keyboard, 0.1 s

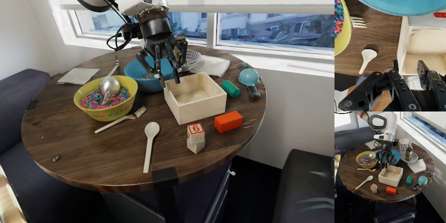R -19 271 477, 18 86 -47, 95 -1 33, 36. Camera 362, -6 61 79, 100 10 0

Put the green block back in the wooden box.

> x1
